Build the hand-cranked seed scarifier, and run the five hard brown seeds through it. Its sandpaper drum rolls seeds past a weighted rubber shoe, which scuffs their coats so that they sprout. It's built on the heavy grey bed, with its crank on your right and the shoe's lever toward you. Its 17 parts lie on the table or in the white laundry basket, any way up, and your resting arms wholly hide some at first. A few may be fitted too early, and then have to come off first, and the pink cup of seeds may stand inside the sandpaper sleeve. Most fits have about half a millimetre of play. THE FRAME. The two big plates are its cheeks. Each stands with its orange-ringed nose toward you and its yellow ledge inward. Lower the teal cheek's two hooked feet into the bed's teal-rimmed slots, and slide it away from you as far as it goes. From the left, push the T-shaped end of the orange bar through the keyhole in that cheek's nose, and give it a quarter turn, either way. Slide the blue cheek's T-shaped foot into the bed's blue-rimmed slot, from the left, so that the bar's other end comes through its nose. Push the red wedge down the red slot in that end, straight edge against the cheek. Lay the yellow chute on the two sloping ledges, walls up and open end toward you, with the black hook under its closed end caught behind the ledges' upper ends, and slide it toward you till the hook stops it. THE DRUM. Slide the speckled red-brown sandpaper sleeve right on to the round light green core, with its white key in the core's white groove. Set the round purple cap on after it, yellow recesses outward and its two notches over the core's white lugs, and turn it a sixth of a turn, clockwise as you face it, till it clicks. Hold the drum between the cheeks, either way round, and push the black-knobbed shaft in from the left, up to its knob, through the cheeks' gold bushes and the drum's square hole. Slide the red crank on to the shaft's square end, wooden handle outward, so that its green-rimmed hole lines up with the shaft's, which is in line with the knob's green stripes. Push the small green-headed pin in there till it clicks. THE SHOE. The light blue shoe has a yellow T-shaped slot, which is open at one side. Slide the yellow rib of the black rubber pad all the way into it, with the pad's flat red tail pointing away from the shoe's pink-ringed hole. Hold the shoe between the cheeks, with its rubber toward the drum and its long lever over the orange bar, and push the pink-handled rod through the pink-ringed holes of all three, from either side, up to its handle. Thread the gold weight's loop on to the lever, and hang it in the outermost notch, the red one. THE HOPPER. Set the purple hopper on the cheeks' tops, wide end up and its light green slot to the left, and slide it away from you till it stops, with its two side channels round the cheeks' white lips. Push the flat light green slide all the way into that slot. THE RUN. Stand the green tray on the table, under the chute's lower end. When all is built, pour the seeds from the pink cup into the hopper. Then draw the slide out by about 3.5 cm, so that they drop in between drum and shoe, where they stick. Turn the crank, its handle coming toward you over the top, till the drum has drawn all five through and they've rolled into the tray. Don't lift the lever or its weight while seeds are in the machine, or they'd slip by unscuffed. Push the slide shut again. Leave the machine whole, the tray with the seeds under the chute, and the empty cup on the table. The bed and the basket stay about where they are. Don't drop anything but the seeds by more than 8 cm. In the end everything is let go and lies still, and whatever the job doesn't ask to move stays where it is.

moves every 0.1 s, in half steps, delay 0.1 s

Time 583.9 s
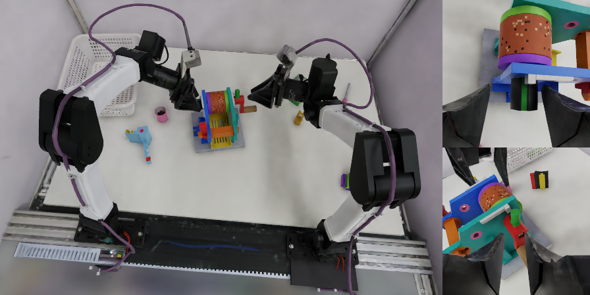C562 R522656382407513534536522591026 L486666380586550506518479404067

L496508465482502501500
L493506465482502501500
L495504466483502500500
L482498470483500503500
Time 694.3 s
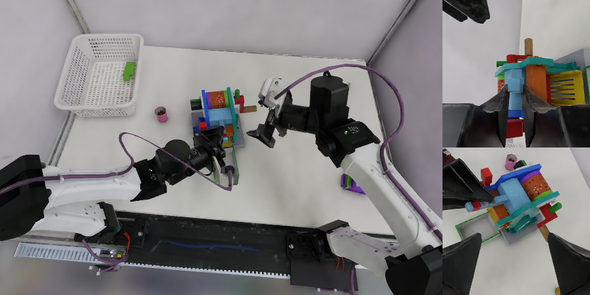C562 R521643352417537542534473590085 L504660347578518560505594466014

hold
R517510514497510500500
R535520527493520501500
R558532542489532500500
R573544549484540501500
R565540543484536501500
R567542543486538503500
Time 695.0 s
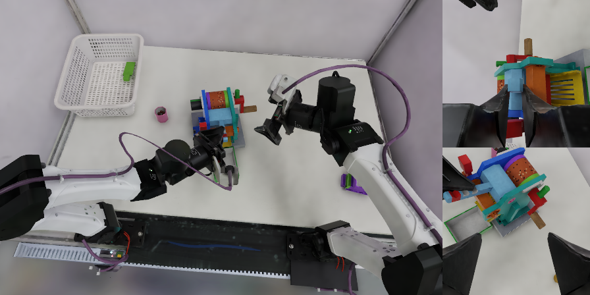C562 R531647357425540553547477585085 L504661347578518560505594466014

R569542544484540504500
R566542542486538503500
R570542543484540504492
R572542544484542504492
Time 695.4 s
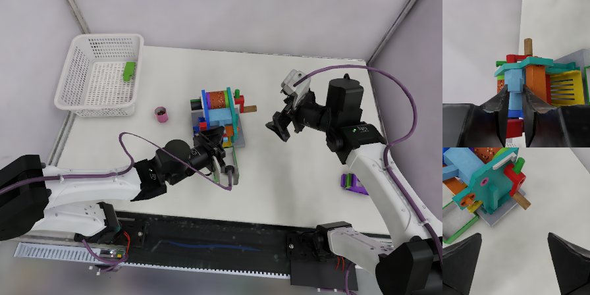C562 R541652363434543562561483577083 L504661347578518560505594466014

R568538540487538504494
R572542542486540503495
R575542542486542503495
R569538539487540504500
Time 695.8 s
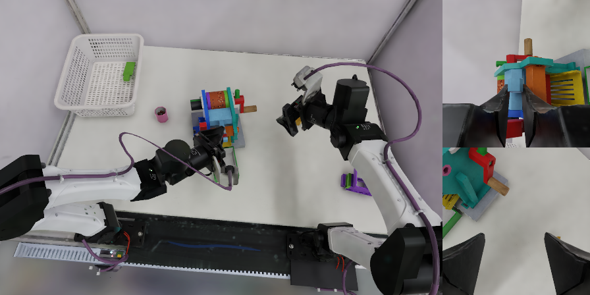C562 R551657368446547570574488566073 L504661347578518560505594466014

R573540540487542504494
R577542542487542504495
R572538539487540504500
R576538540487542504495
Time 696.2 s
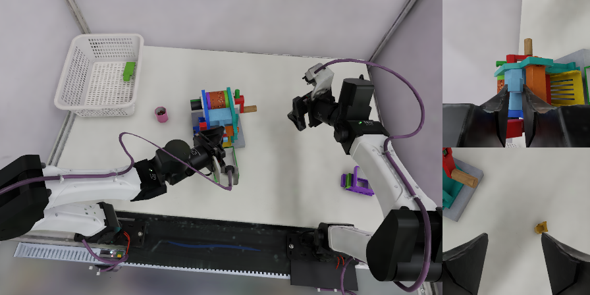C562 R562663374459552575585493552068 L504661347578518560505594466014

R579532543489544503495
R573522543491540503500
R577520547494542503493
R580512553496544501493
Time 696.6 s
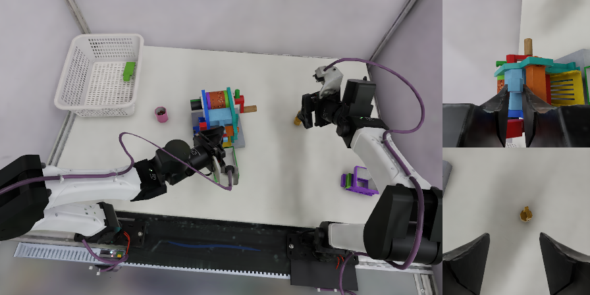C562 R572671377472559576593498536062 L504661347578518560505594466014

R575506550499540501495
R580508553496542501500
R584512552496544501500
R579510549496542501500
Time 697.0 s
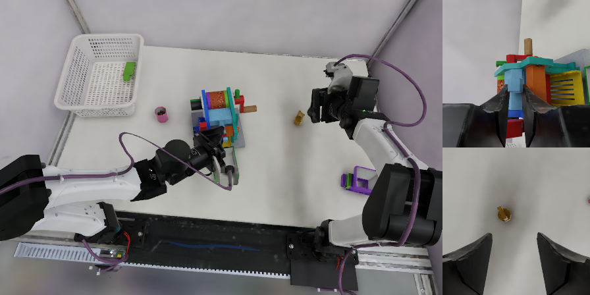C562 R582675383485563576598499519057 L504661347578518560505594466014

R580516547496544501500
R583516547493546501500
R579512546496542501500
R584514546494544500500
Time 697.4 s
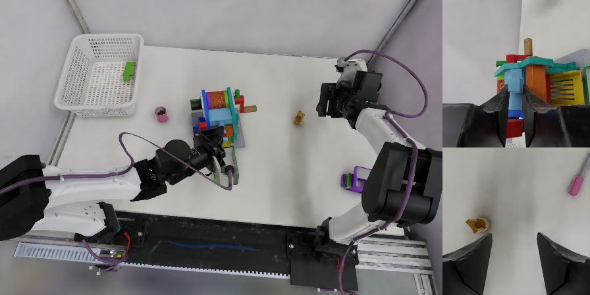C562 R593680389498567575600501502057 L504661347578518560505594466014

R586522539493546501500
R579522535492544500500
R582528532490546501500
R579530526487544501500
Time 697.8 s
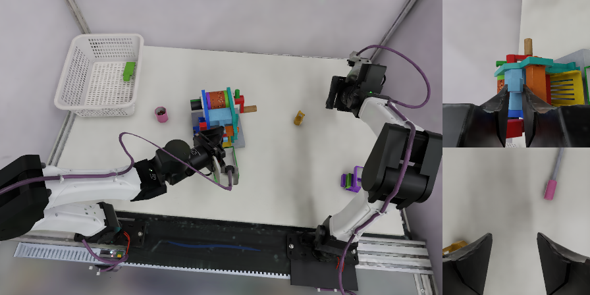C562 R603684395511570571599501484057 L504661347578518560505594466014

R573526523490540501500
R563528519492534500500
R549528516494526500500
R539526517496520499500
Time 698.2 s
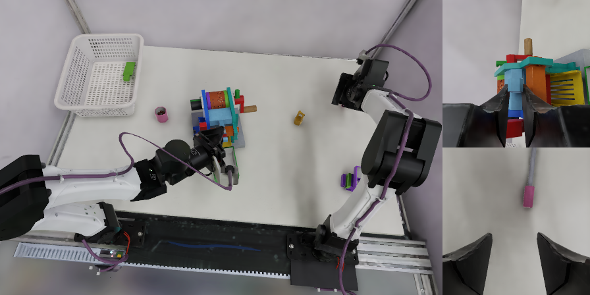C562 R611689399520573565595500470057 L504661347578518560505594466014

R535520516497518500500
R531514514499516499500
R528508514500514497500
R524506513501512499500
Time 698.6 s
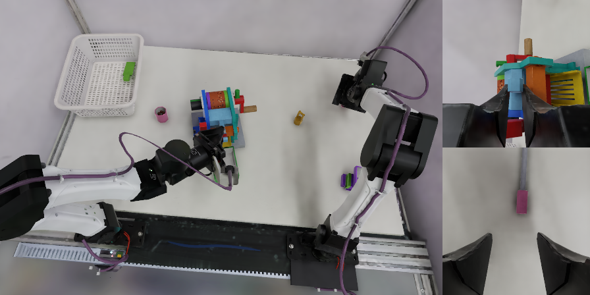C562 R614693401523574563594500467057 L504661347578518560505594466014

R522508514501510499500
R521510516501508499500
R522508517503508497500
R521502516503508497500
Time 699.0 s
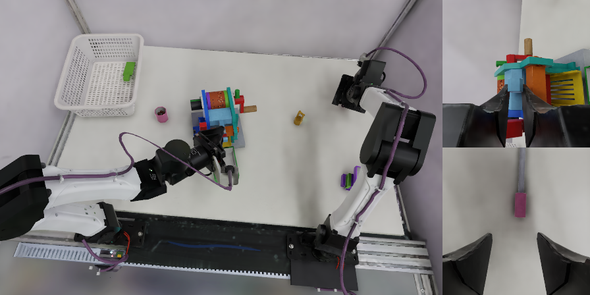C562 R614696402523575562594500466057 L504661347578518560505594466014

R520496514504508496500
R520490514506508497500
R520490511506508497500
R518490510506508497500
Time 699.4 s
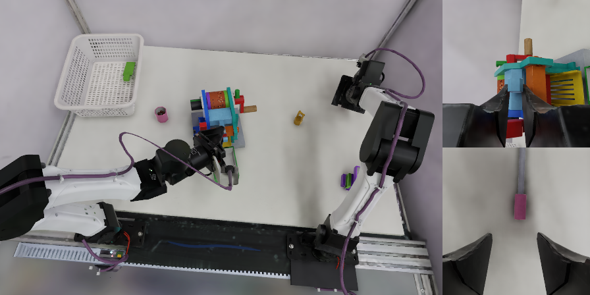C562 R615696402523575562594500466057 L504661347578518560505594466014

R518490510506508497500
R515490510506506497500
R513494507503504497500
R506498503
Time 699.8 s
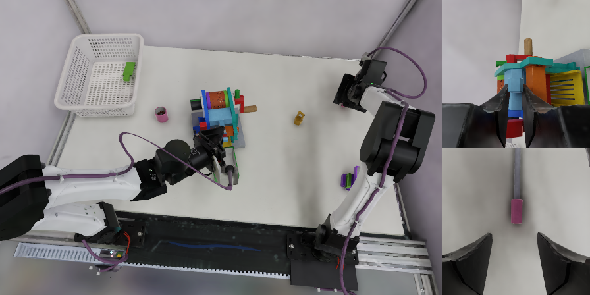C562 R617695403525574563593499463057 L504661347578518560505594466014

hold
hold
hold
hold
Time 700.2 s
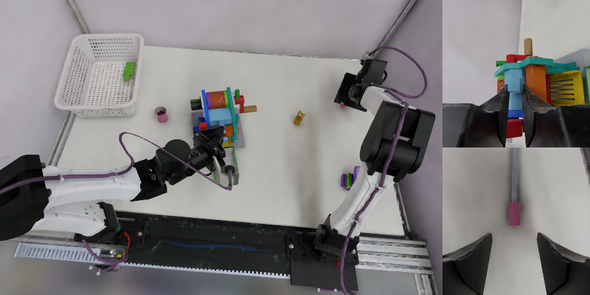C562 R617695403526573563593499463057 L504660347578518560505594466014

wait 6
R501512507499500501485
R504522516499500501485
R504520516500500500490
R504520518
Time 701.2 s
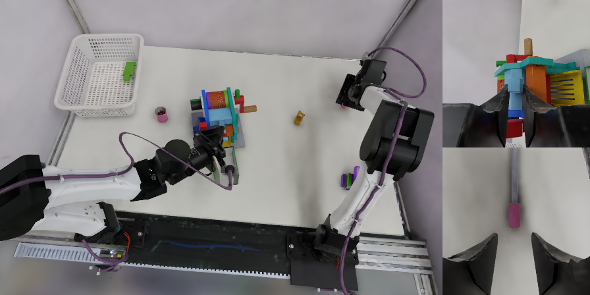C562 R617698404526575562593499463043 L504660347578518560505594466014

R505512520
R508504523
R508504523
R507504521
